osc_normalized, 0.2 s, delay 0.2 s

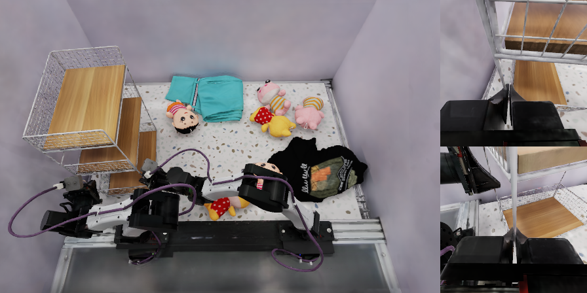R 169 297 136, 27 96 -11, 96 -27 0, 4. L 160 475 143, 97 18 -17, 18 -98 1, 4. Camera -150 6 980, 47 0 -88, -1 -100 -1

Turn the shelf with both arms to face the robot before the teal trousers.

[-0.095, -0.035, 0.008, 0.008, -0.004, -0.003, 1.00, 0.017, -0.051, -0.002, -0.007, -0.007, -0.077, 1.00]
